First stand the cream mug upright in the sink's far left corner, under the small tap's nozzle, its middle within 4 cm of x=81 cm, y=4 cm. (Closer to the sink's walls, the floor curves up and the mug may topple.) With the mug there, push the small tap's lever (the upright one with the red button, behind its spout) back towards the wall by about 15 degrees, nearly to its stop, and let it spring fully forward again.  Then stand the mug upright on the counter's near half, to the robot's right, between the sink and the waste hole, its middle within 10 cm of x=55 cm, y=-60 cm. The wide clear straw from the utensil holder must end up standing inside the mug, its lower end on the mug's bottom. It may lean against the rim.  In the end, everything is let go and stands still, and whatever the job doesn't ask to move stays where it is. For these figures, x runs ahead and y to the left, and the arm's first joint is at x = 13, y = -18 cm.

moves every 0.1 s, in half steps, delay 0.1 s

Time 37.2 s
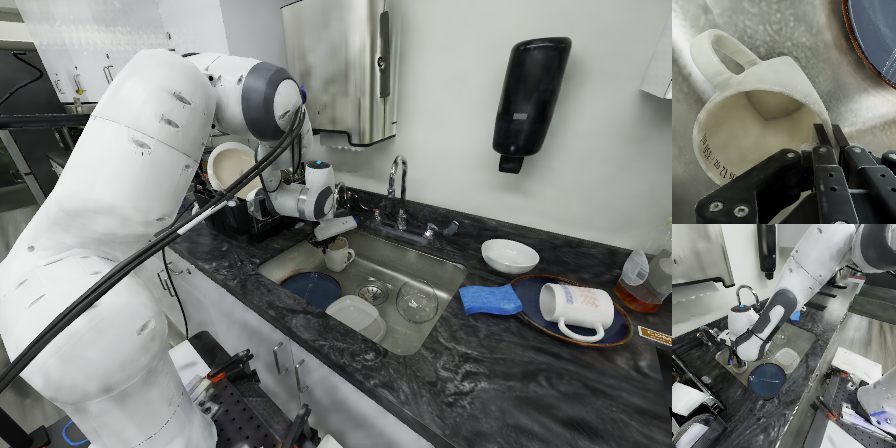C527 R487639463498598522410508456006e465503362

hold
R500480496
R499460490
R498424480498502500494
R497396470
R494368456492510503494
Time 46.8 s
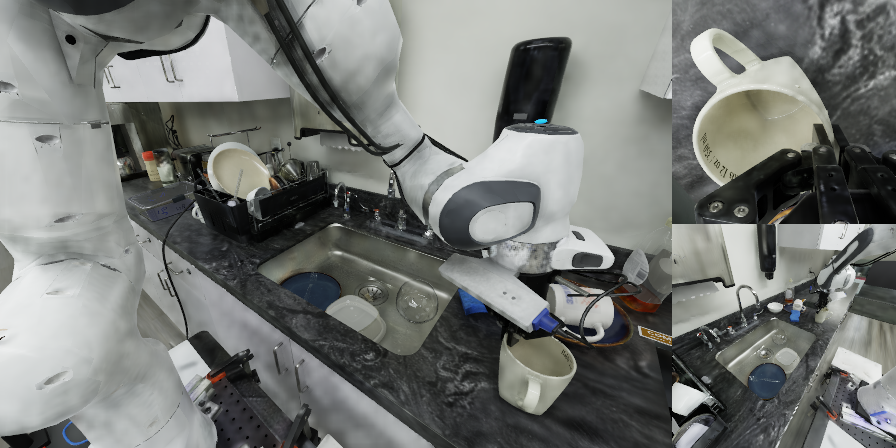C527 R574603331515599502456505590007e464478316

R496498500500500500520
R496502498500500502510
R494506499
R496508498
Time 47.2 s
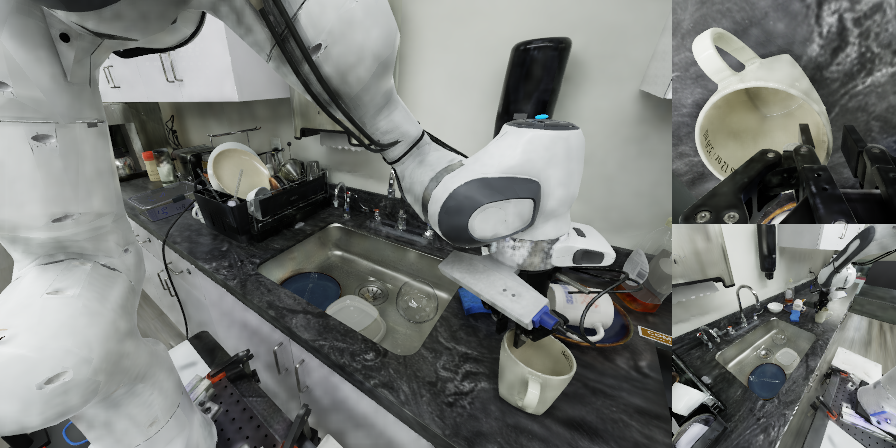C527 R573602331515599503457504590027e464477315

R500508498
R502506498
R504504500
R504502500
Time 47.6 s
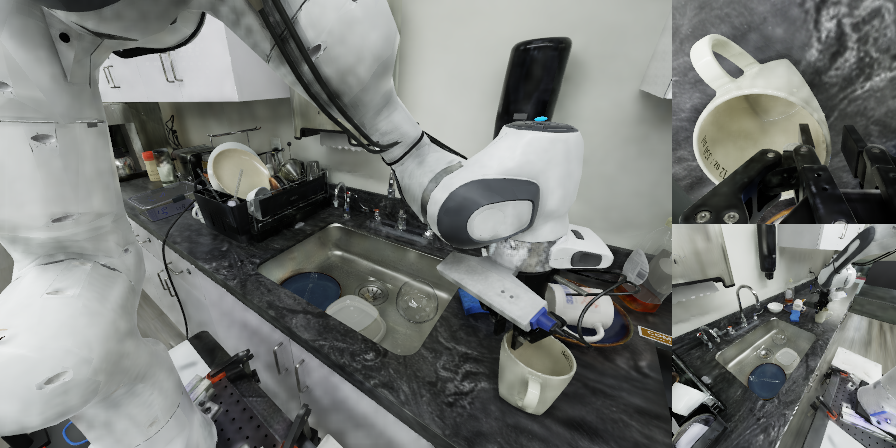C527 R573602331514599502457504590027e463477315

R504502500
R504486500
R506468499498498498500
R504438502
R500414504
R470400527498500500513
R442396547498502500513
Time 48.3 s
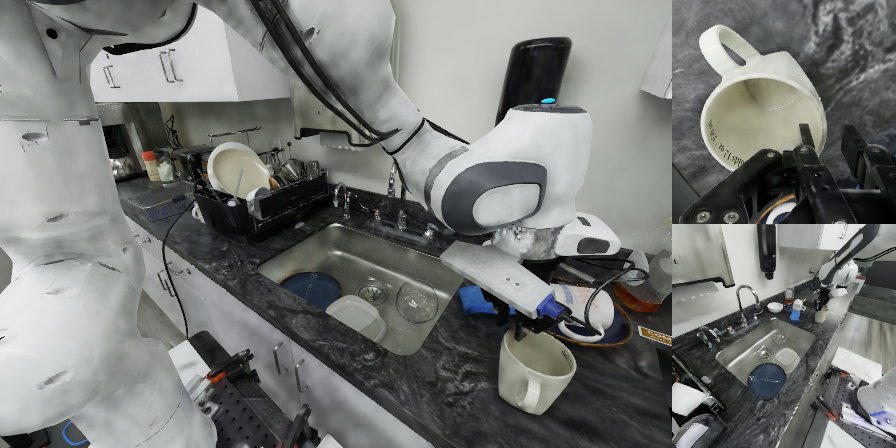C527 R573594332514599503456503590029e459476314

R425410561496504500511
R417426564496506498500
R417442558496506498500
R435460538496506498500
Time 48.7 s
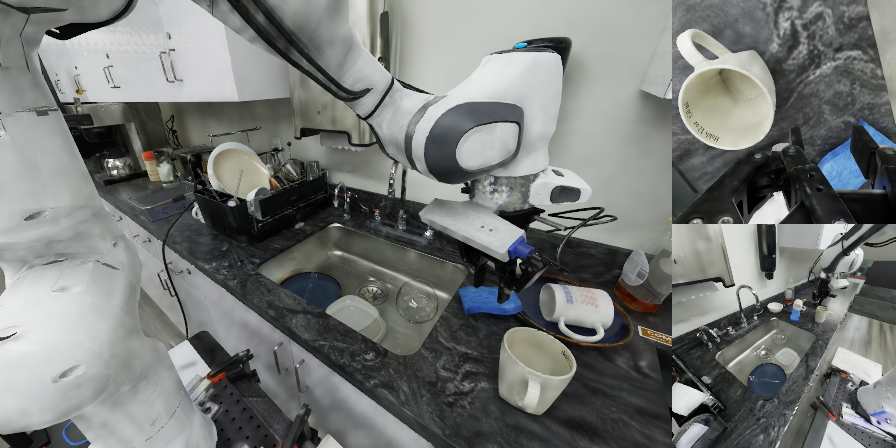C527 R563582343513599503455503589040e450472311

R437464536496506498500
R435466540496506498500
R430462548496508498500
R441468539496506498500
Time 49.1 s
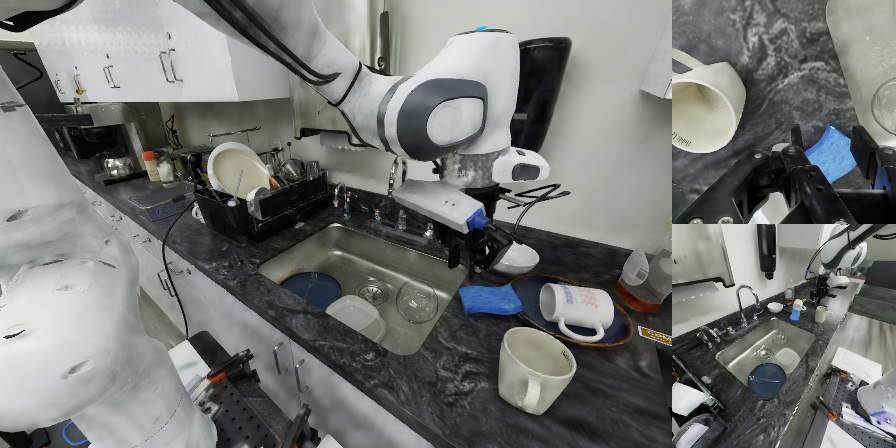C527 R555578350511599503456502590040e443471308

R439468542496506496500
R437472542496508496500
R430472548496508496500
R441476539496508496500
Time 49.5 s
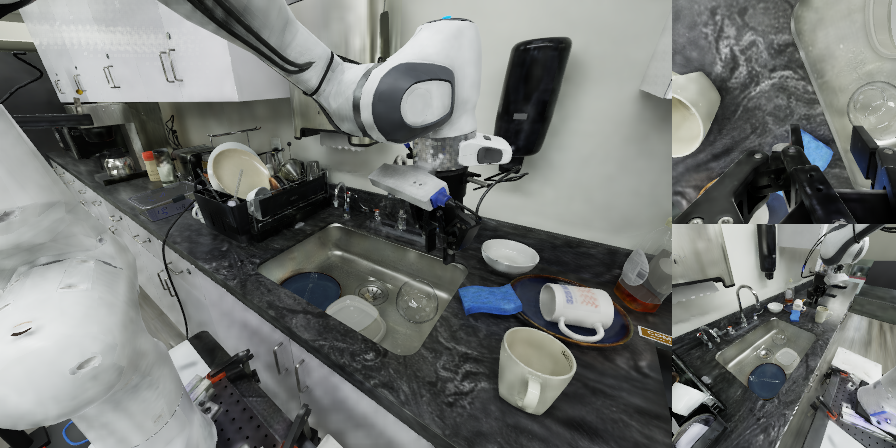C527 R546574358511599504457501590040e437470306

R439478540496508496500
R437480542496508496500
R430482548496508498500
R443484539496506496500
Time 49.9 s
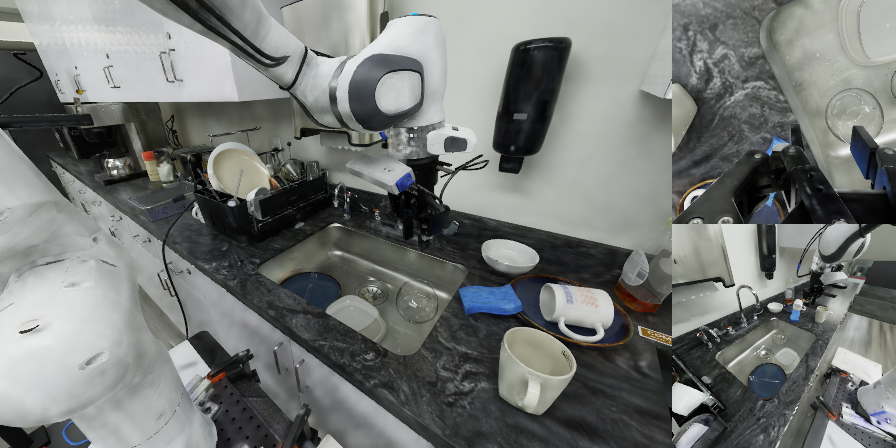C527 R537572366509599503457501590040e433470305

R441484541496508496500
R440484544496508496500
R432484550496508496500
R443484541496508496500
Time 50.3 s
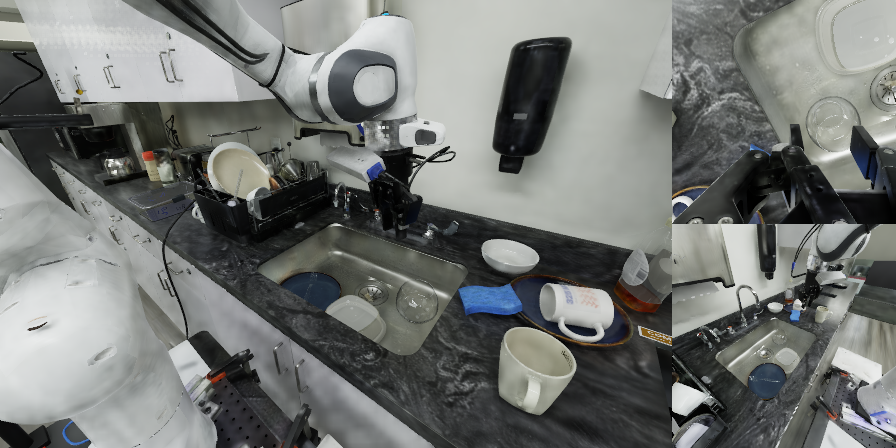C527 R528570373509600503458501591040e430470304

R442484543498508496500
R440484546498508498500
R432484552498510498500
R444486543498508498500
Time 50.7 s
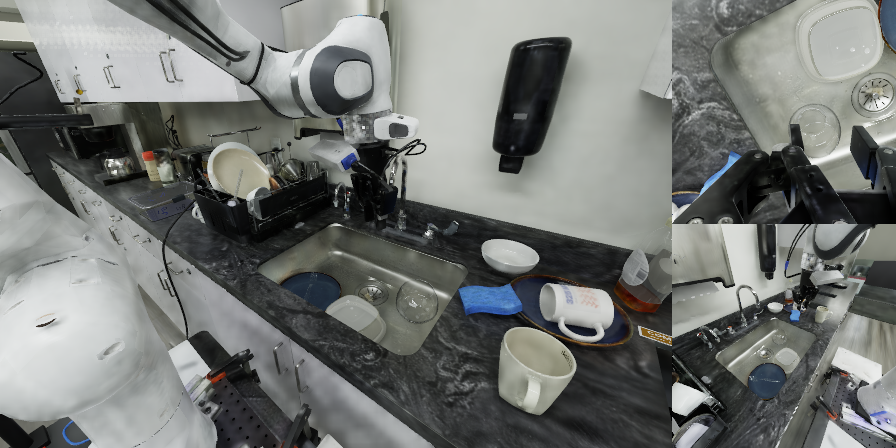C527 R519569381508600502459502591040e428470303

R442486547500510498500
R438484552500510498500
R431484558500510500500
R442484547500508498500
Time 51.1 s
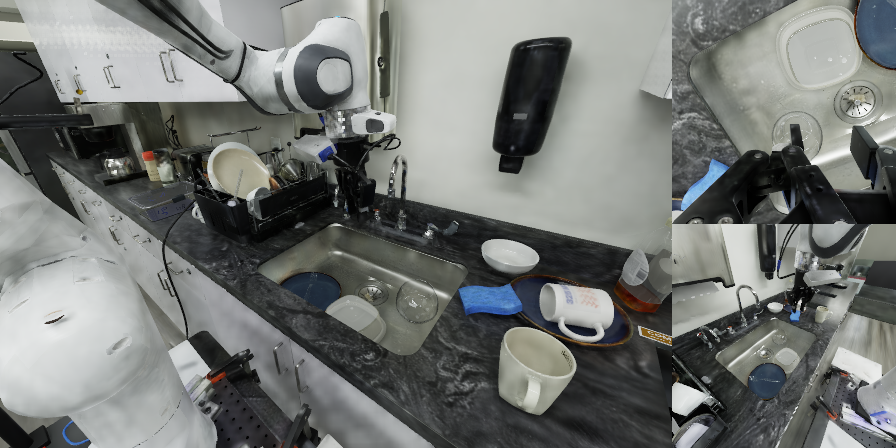C527 R510568389508600501460502591040e426470303

R442482551500508498500
R443480553500510500500
R435480562500510500500
R448482553500510500500
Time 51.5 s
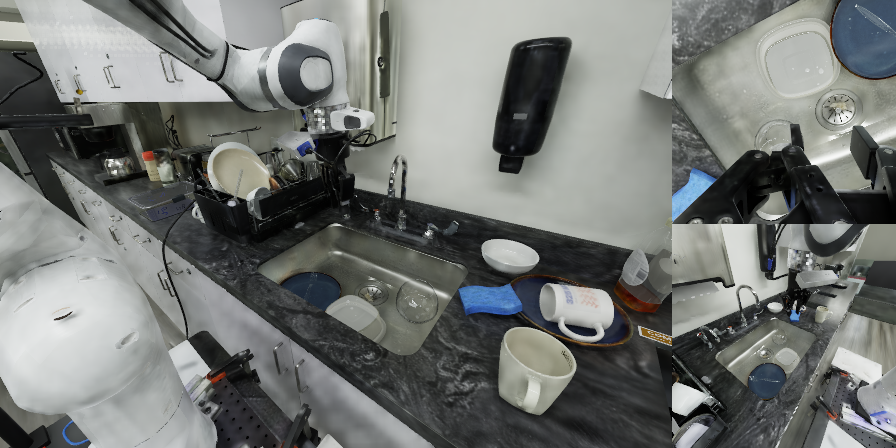C527 R500566396507600502460501592040e425470303

R447482555498510500500
R445484557498510500500
R438484568498510500500
R451488559498508500500
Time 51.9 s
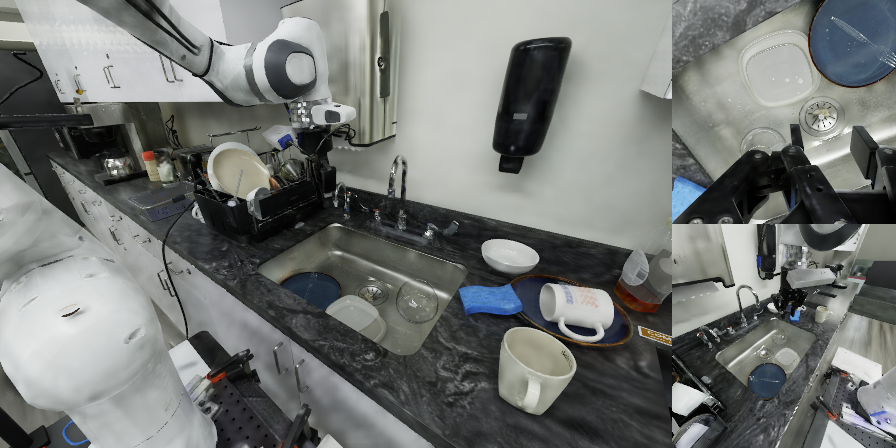C527 R493564402507600502461501592040e425470303

R449488561498510500500
R448488565498510502500
R438488572498510502500
R449490561498510500500
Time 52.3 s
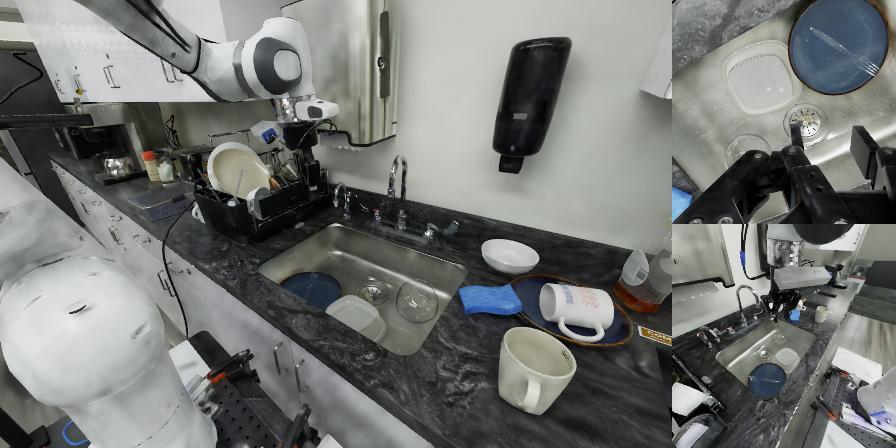C527 R483562411506600501462501593040e425470306

R447490563498510500500
R446490565498510502500
R438488572498510502500
R449490563498508502500
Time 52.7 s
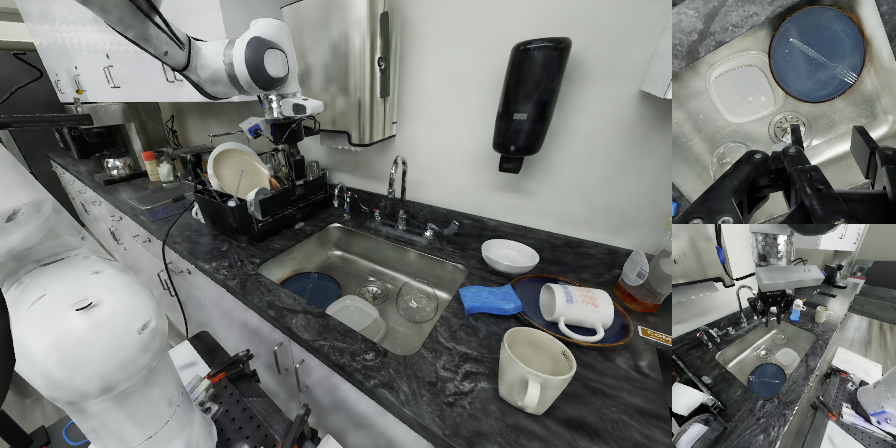C527 R474561419505600501464501593040e427470309

R446490565498508502500
R444490567498510502500
R436488574498510502500
R447490563498510500500
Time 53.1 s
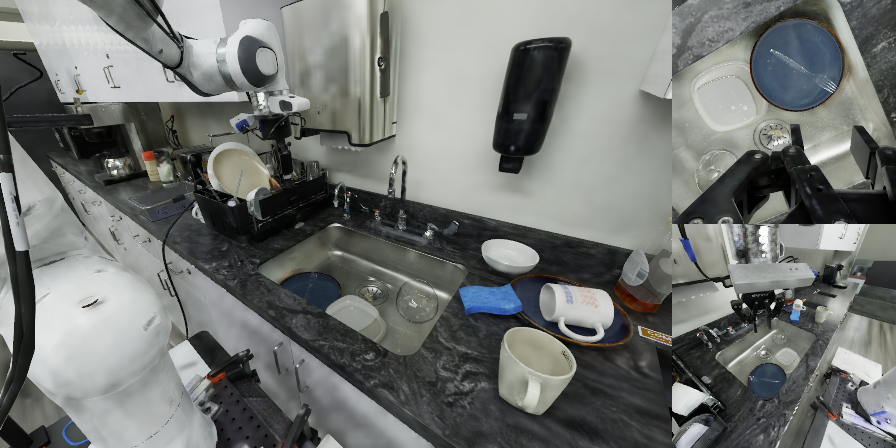C527 R465560427504600501464500593040e428470313

R446490565498510500500
R444490567498510500500
R438488574498510500500
R451490563498508500500
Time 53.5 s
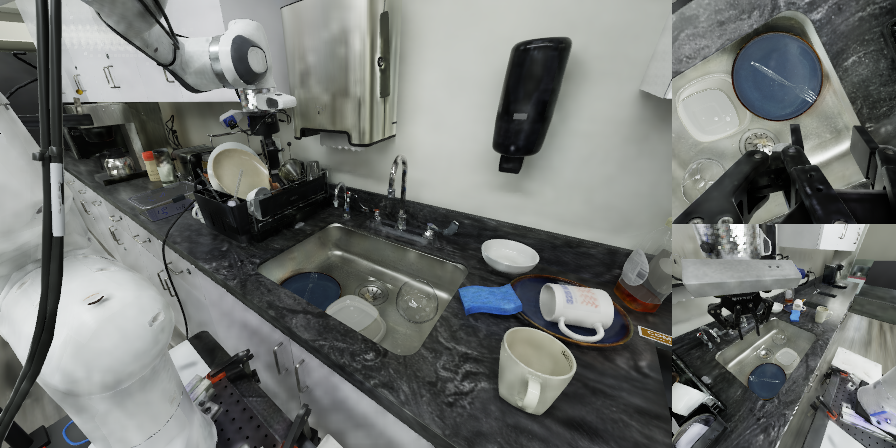C527 R456558435503600501465500594040e430471318

R452490567498508500500
R450490569498510498500
R442490575498510498500
R454492564498510496500
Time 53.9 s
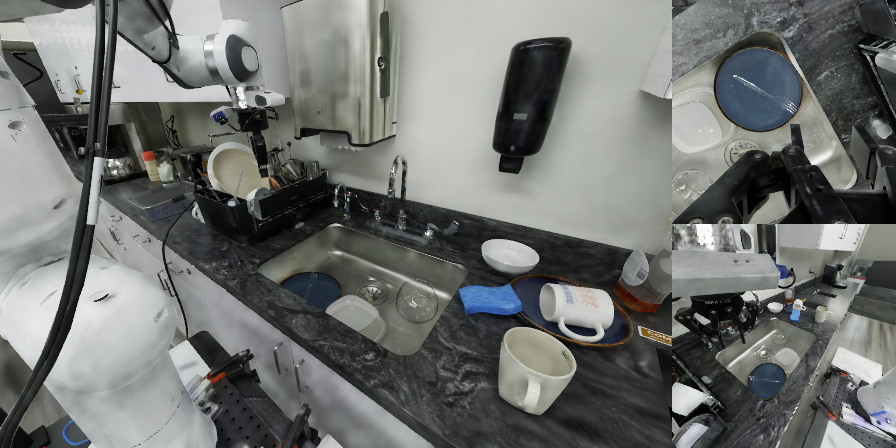C527 R446556443501600501466499594040e432472324

R454492566498508496500
R452492569498510496500
R444488575498510498500
R456492566498510498500
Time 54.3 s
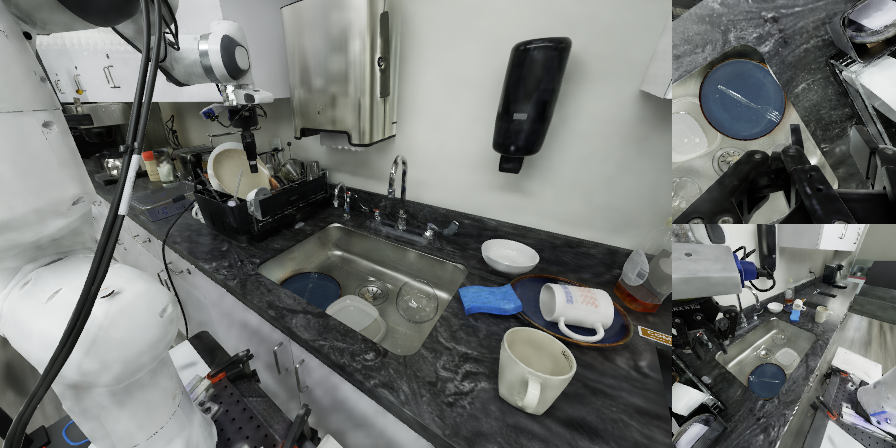C527 R438555450500600501467499595040e433474330

R454492568498508498500
R458492568498510496500
R458492566498510496500
R459494562500510496500
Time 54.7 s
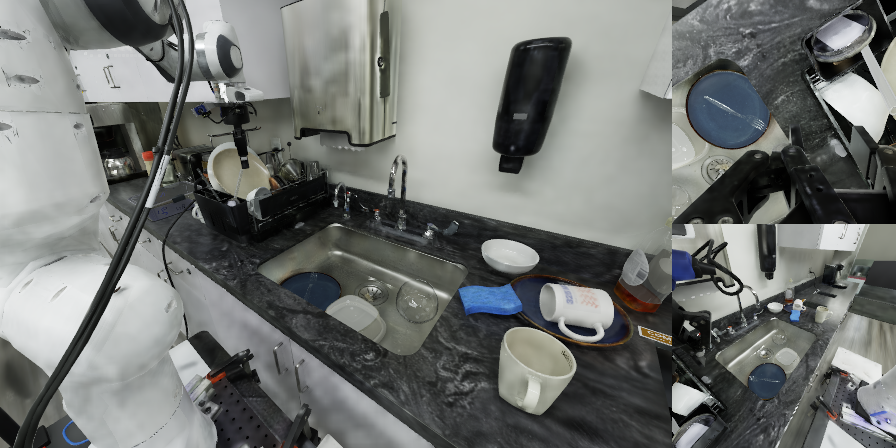C527 R431554457499600500468499595040e434476337

R467494555500508496500
R476496546500508496500
R483496540500508496500
R489496535500510496500
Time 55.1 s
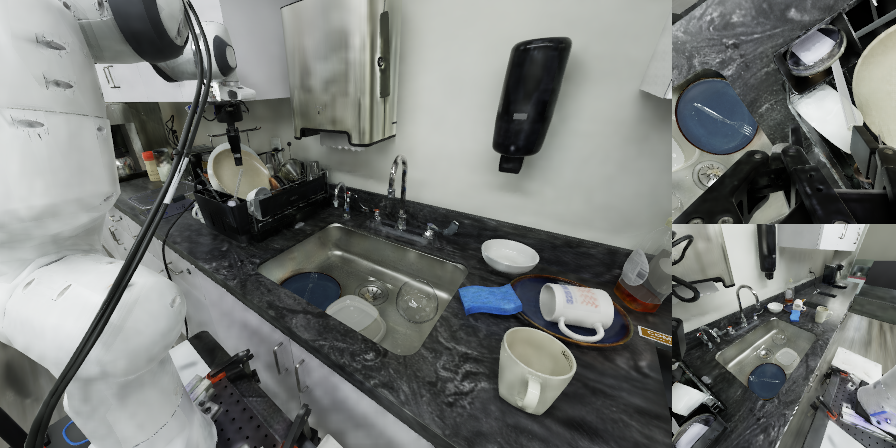C527 R424553463499600500468499595040e435479343

R491496531500510496500
R491498529500508496500
R491498529500508496500
R490498527500508496500
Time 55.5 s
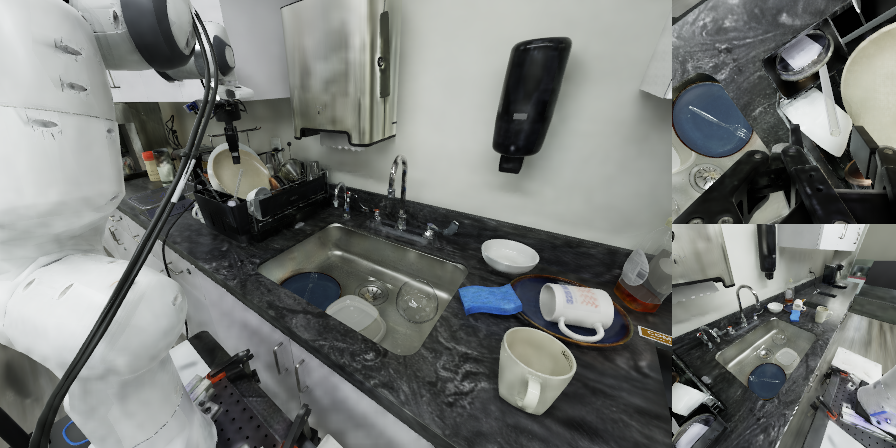C527 R422552466498600500469499595040e435480346

R494498525500508496500
R500500520500508496500
R503500516499508494500
R505500514499508494500
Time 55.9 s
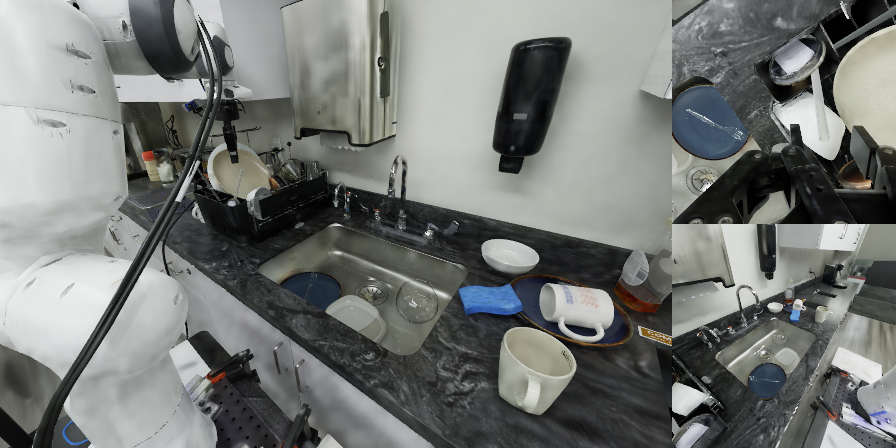C527 R420552467498600500469499595040e435482348

R505500512499508494500
R505500512502508496500
R503502510502506496500
R503502508
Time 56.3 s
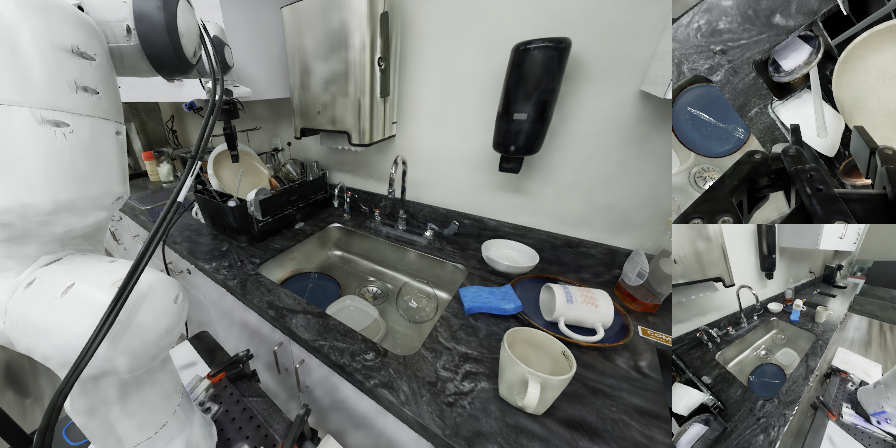C527 R421552468499600500471500596040e435482349

R503502506
hold
hold
hold
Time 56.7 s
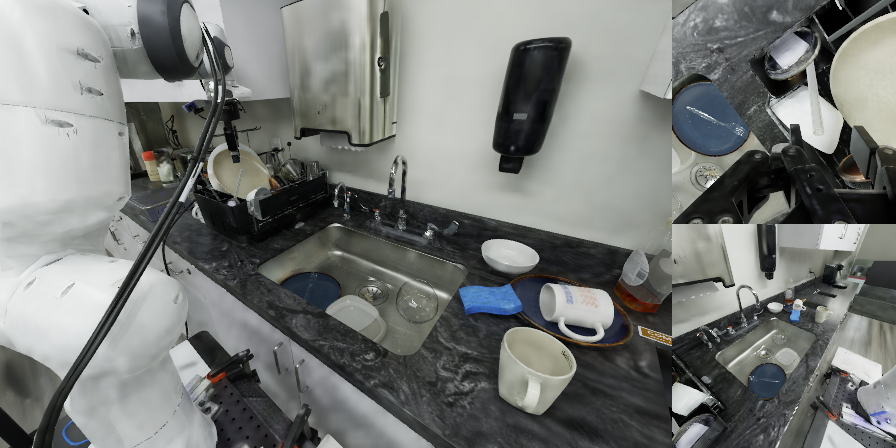C527 R421553469500600500472500596040e435483350

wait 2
R500520498
R500540498500502500500
R500556498
R500562500
R502558500
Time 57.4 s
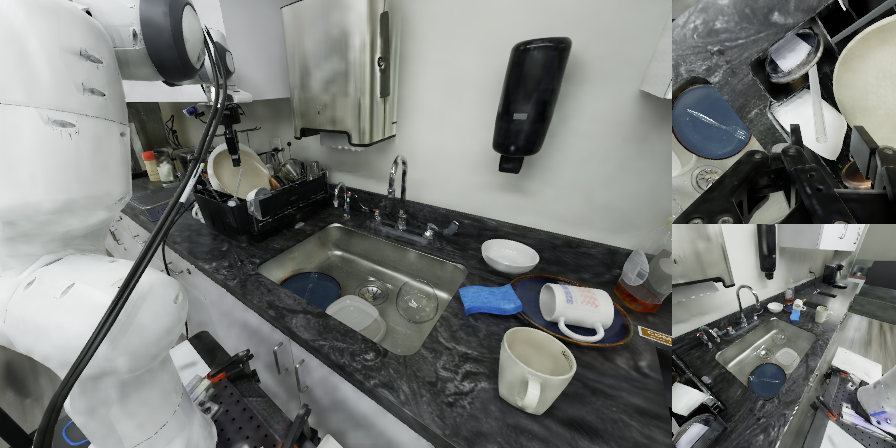C527 R421558469500600499473501596040e435483350

R504546500
R504538500
R506530499
R508528499
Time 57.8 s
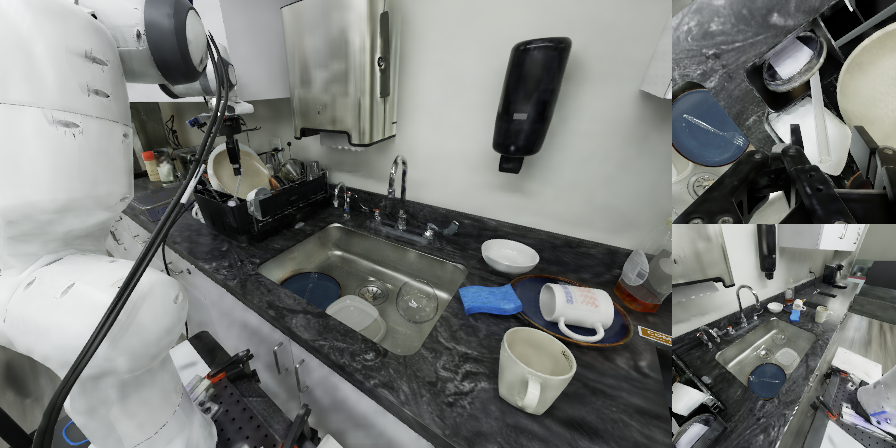C527 R420564469500600499473501596040e436484351

R508526499
R508526499
R508526499
R508522501
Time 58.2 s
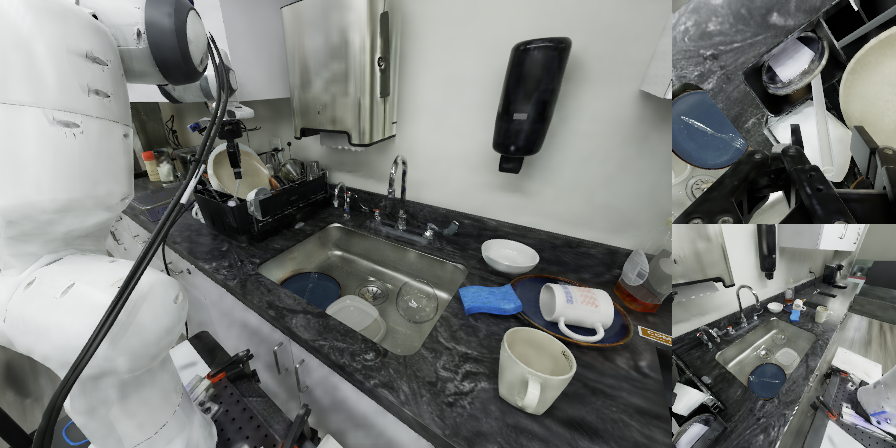C527 R420566468500600499473501596040e436484351

R508516501
R508510501
R508508501
R508506499
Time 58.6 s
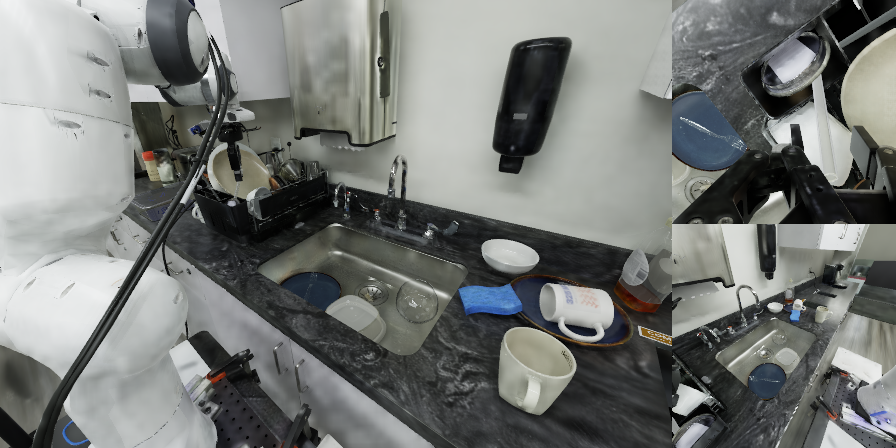C527 R420568469500600499473501596040e436484351

R506506497
R504502496
R501498494500500500460
R501494494500500500460
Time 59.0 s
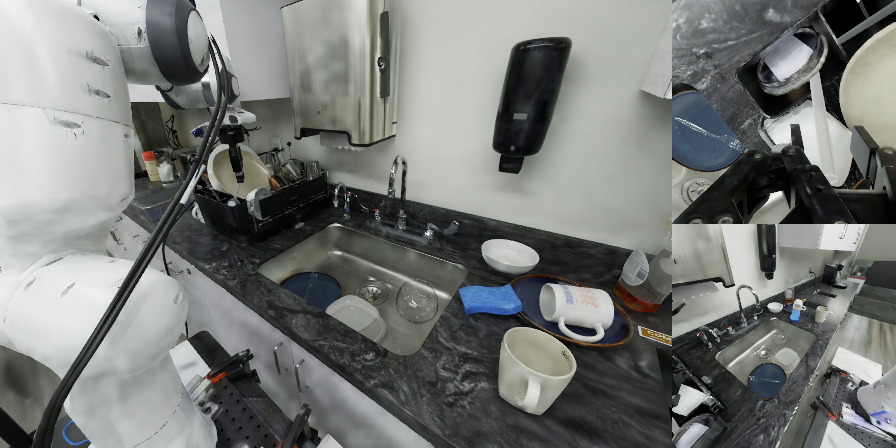C527 R421569469500600500473500596039e436484351

R502494496500500500463
R500496496500500500473
R498498498500500500483
R498500498500500500490
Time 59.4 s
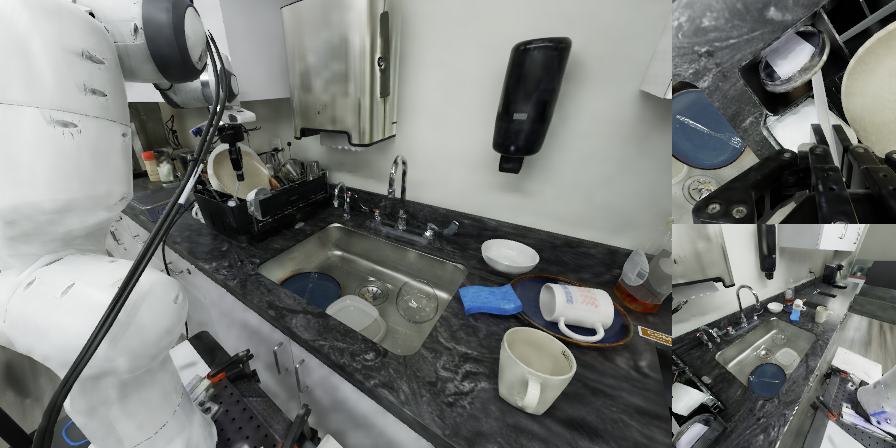C527 R421568469501600500473500596010e436483351

R498502500500500502490
R498502500500500502490
hold
hold
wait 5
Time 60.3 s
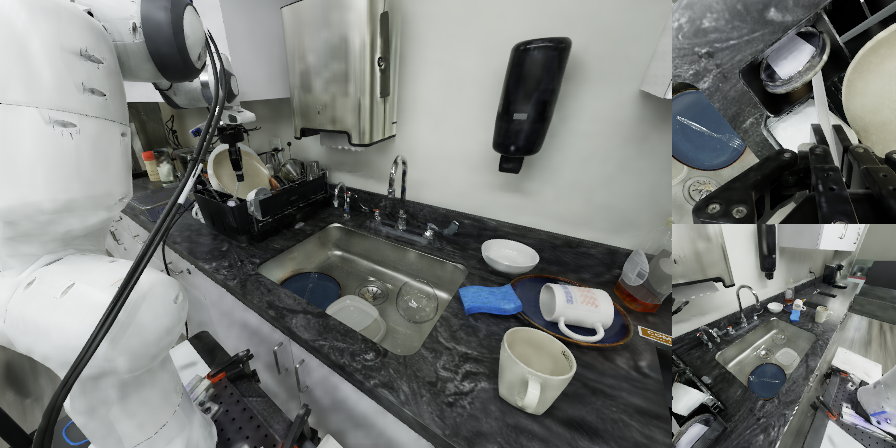C527 R421569468500600500474500596010e436483350

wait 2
R502496500
R504492498
R508484497
R510478499
R512470499
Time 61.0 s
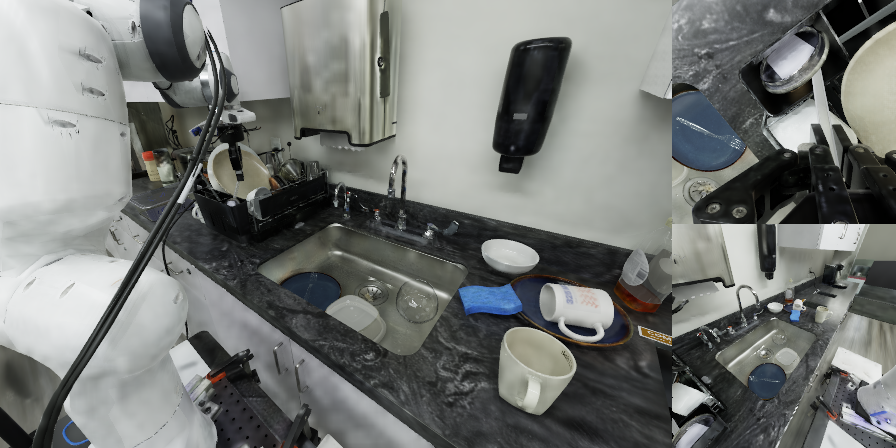C527 R421567469500600501474499597010e436483350

R514466501
R516460501
R518456500
R520452500494496501490
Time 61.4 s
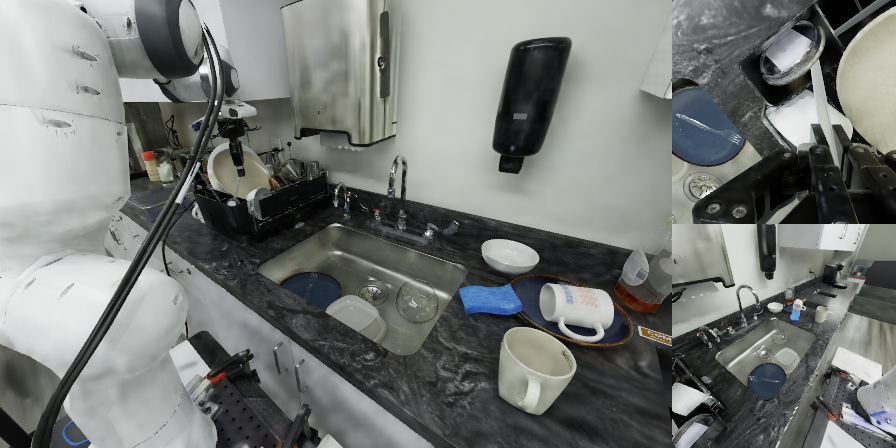C527 R423563469500600502475498597010e436482349

R520450502494496501490
R520448502494496501490
R520448504494496501490
R522446504494496501490
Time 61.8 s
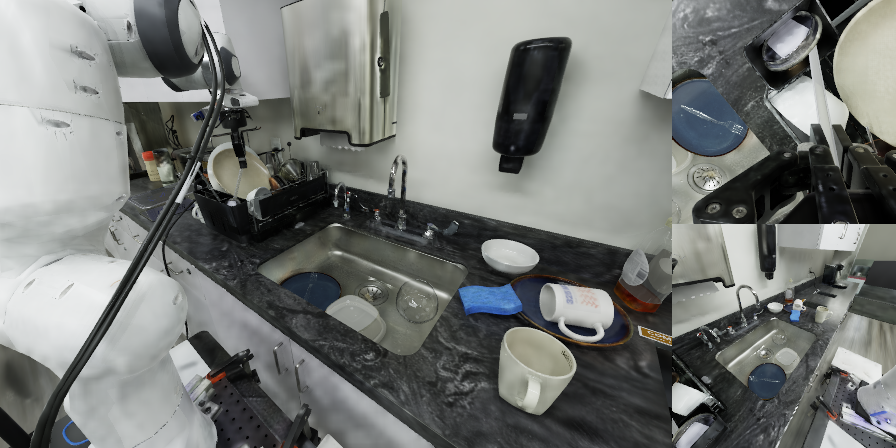C527 R426556470501600502475498597010e436482349

R524444504496496500490
R527440506496496502490
R527438508494496503490
R529432507494496503490
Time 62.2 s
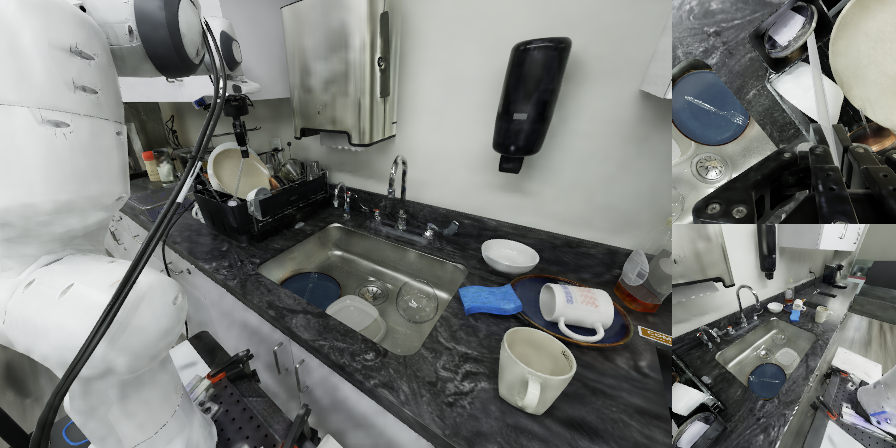C527 R429547470501600503475498597010e436482349

R529430511494496503490
R529432513494496503490
R531436515494496503490
R524460516494496503490
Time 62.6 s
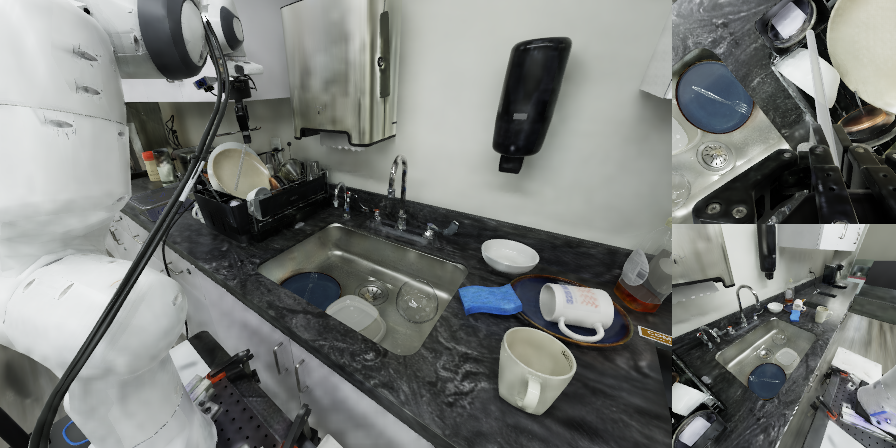C527 R433536470501600502475498597010e437483350

R515480515494496501490
R509498513494496501490
R505506510494496501490
R505508508494496499490
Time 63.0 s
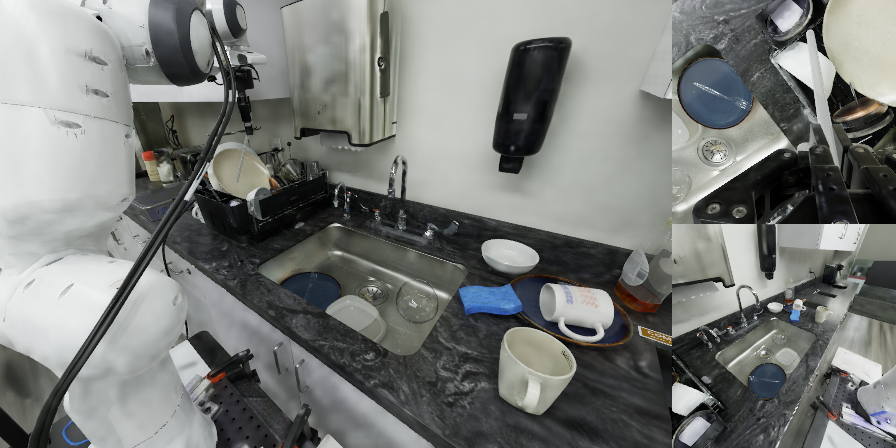C527 R435533471500600502475498597010e438485352

R505506506494498499490
R505502506
R507498507
R507494505
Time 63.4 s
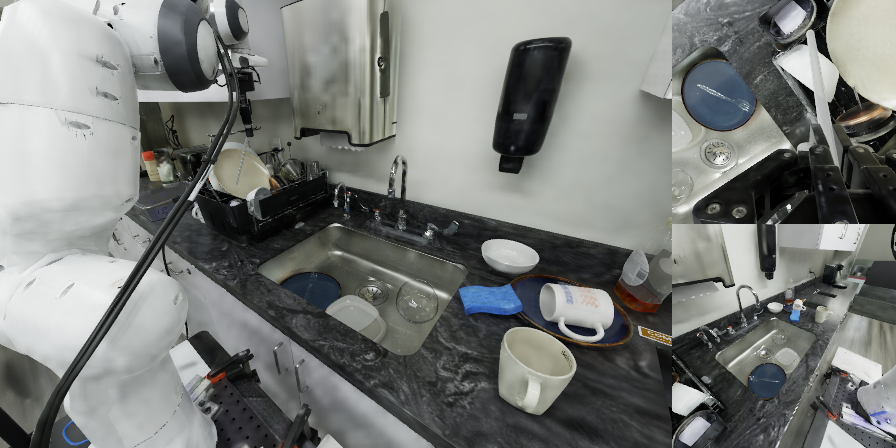C527 R435534472499600500474500597010e438486354

R504494502
R502496500
hold
hold
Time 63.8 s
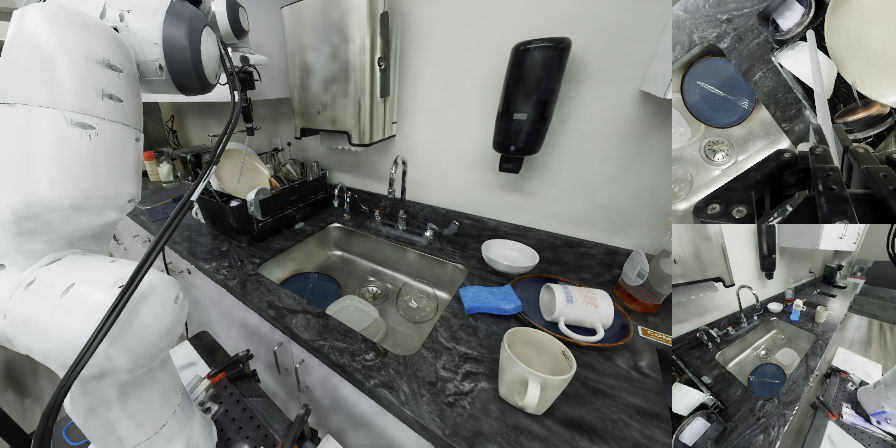C527 R435533472500600500474500596010e438487355

hold
hold
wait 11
R524496478
R547494460500504500490
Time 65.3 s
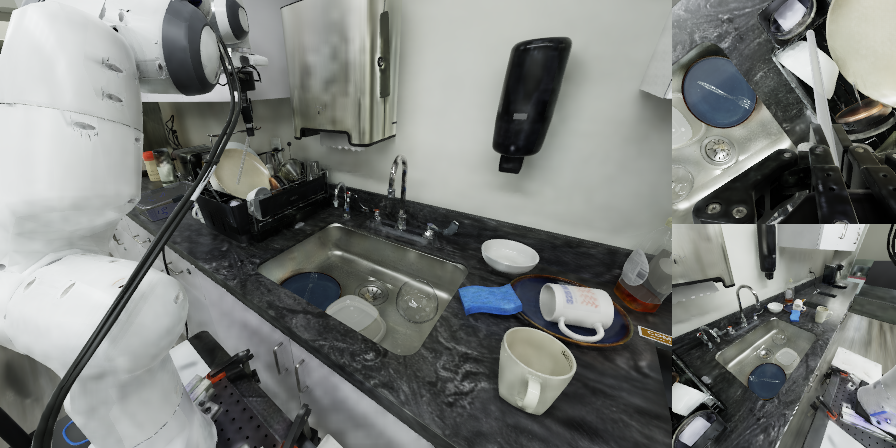C527 R435534472500600499474501597010e438487355

R545494462
R552494453502506504490
R552496447502506504490
R559498439503506506490
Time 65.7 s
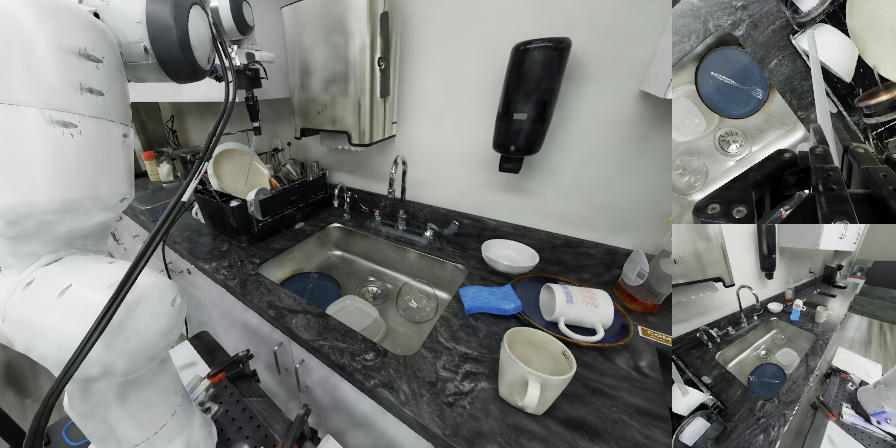C527 R443533466503600498477502597010e439483350

R546500448503504506490
R545502444505504506490
R547504442504506504490
R552506435504506504490
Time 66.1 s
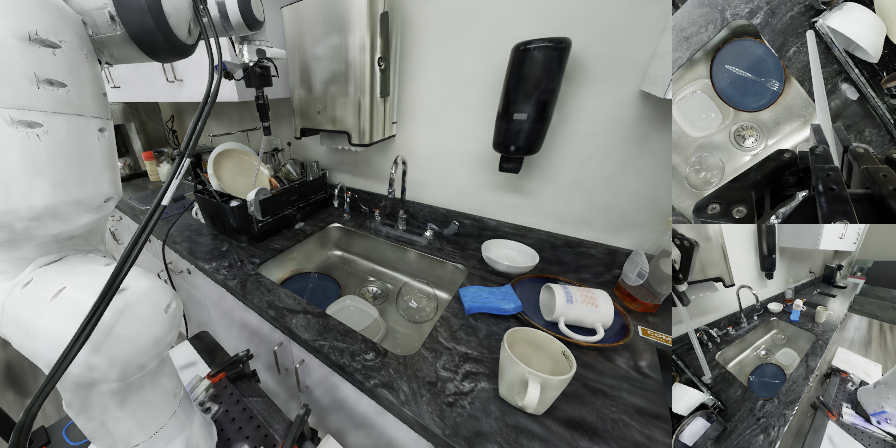C527 R454532457502600498481503598010e439478341

R542504448504504504490
R541504446505506506490
R543506444505506506490
R549508439505506506490
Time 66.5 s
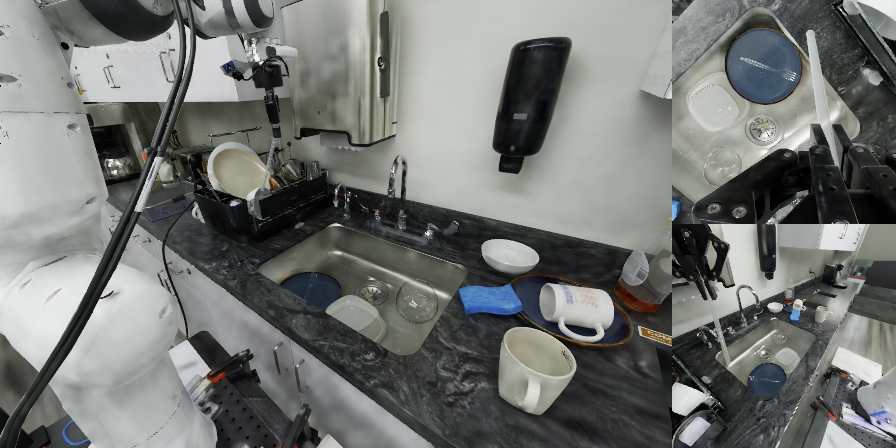C527 R463533448503600497485503599010e438475333

R540508452507504505490
R540508450506506503490
R542508448506506503490
R547510442504506504490
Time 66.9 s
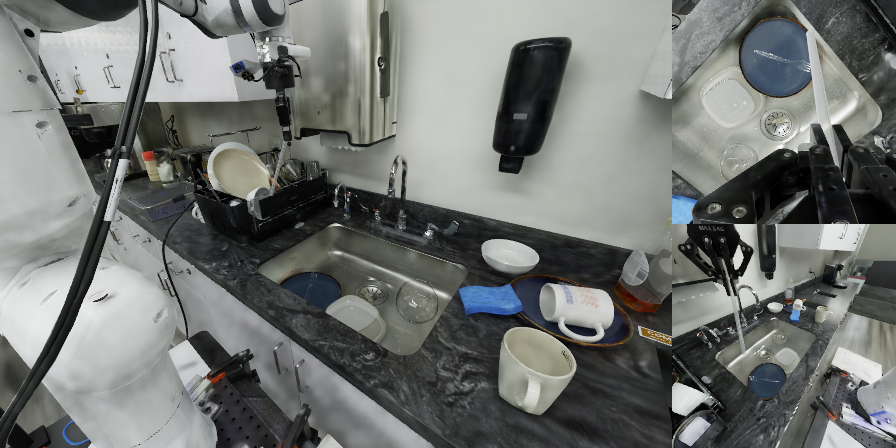C527 R471534439502600497489503599010e436473326

R536508455506504503490
R538508454506506503490
R542508452506506503490
R548508448506506503490
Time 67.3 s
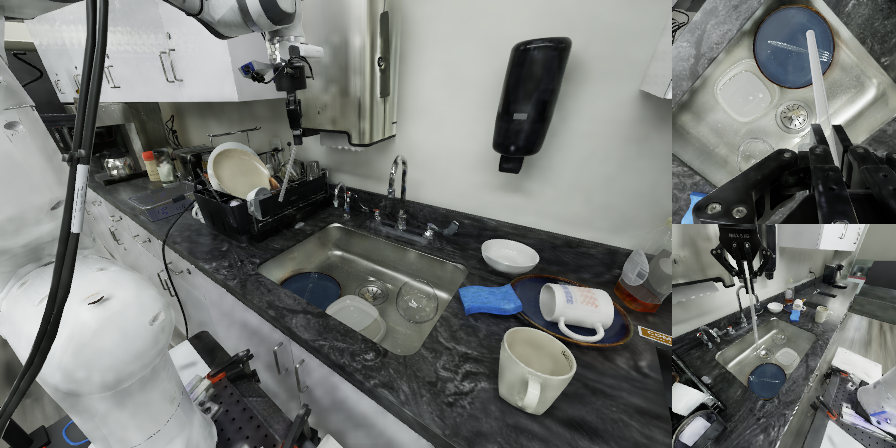C527 R478535430502600497493503600010e435471320

R538506458506504503490
R540506458506506503490
R542506456506506503490
R550506451506506503490
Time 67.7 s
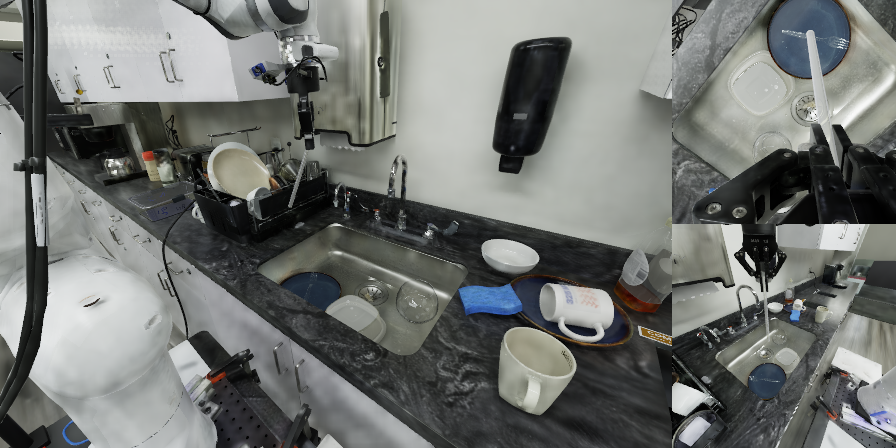C527 R488536420502600497498503600010e434470315

R541504462506504501490
R543504462506504501490
R545504460506506501490
R552506453506506501490
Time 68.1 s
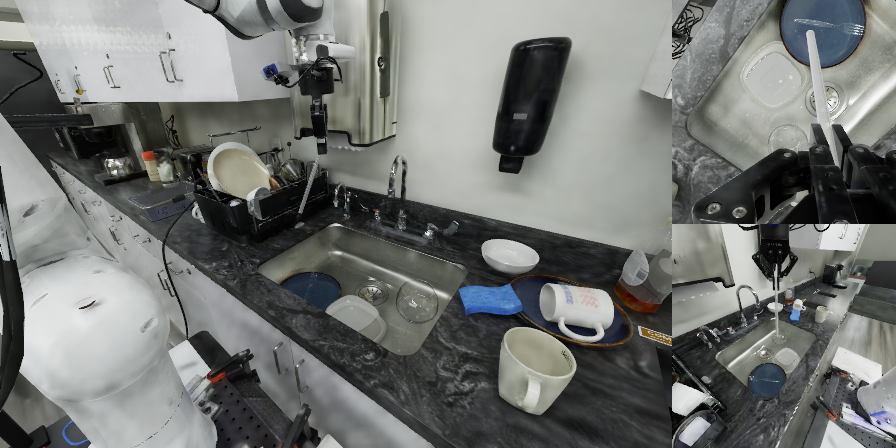C527 R496537411501600497503503600010e433470311

R543504464506504499490
R547504462506504499490
R551504459506506499490
R558504453504506498490
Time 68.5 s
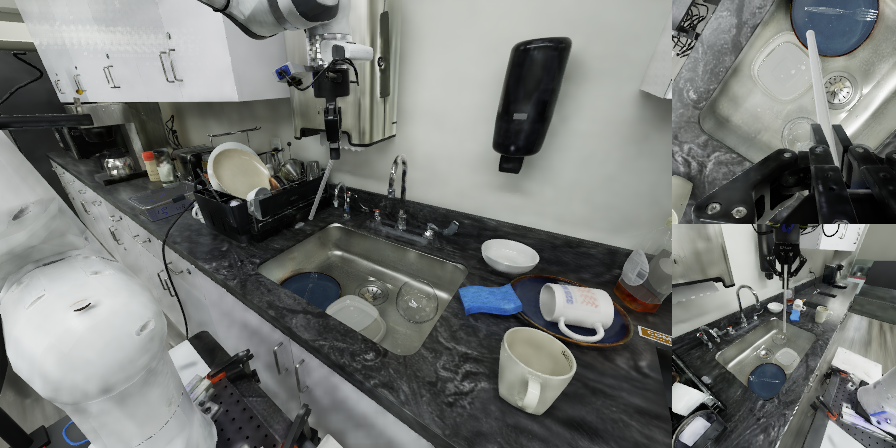C527 R503539403500600498507502600010e432470308

R551504461504504498490
R553504461504504498490
R556504457504504496490
R566504450502506496490
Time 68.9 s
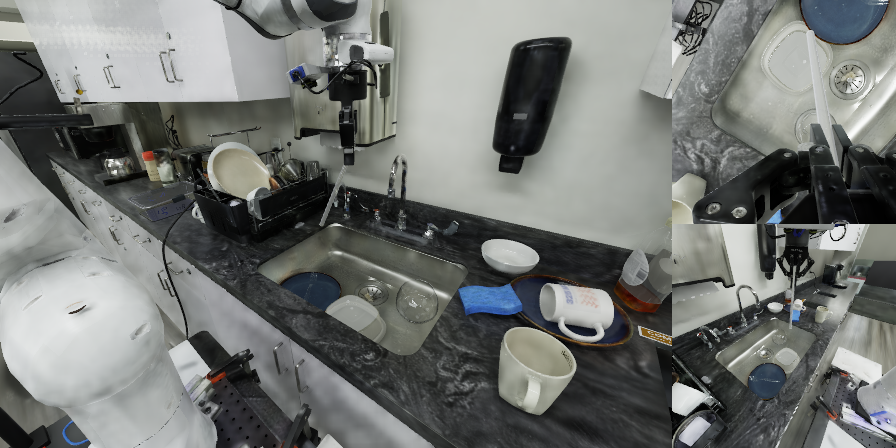C527 R511540394499600499511501599010e432470305

R557500461502504496490
R559500459502504496490
R561502458501506494490
R568502450501506494490
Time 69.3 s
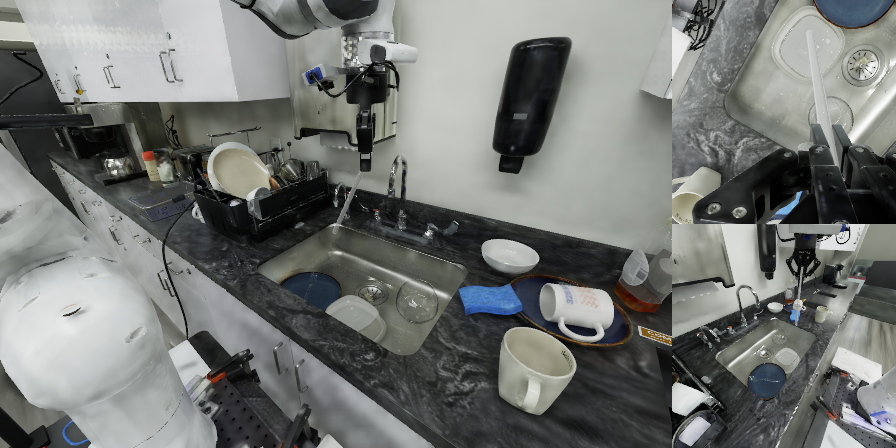C527 R519541385499600499516501599010e432470304

R559502461501504494490
R561500458502504496490
R562500456502504496490
R572502449499506494490
